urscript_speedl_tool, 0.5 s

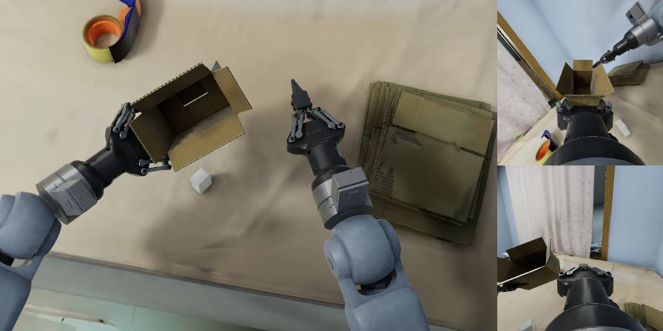R 71 933 481, -30 13 95, 95 0 30, 0. L -118 971 444, 70 21 68, 51 53 -68, 79. Camera 1167, 0 94 35, 100 0 0

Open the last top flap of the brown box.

speedl(in_tool([0.000, 0.000, 0.000, 0.00, 0.00, 0.00]), a=5) # right
rq_move(255) # right
speedl(in_tool([-0.098, 0.011, -0.046, -0.12, -0.26, -0.34]), a=5) # left
rq_move(98) # left
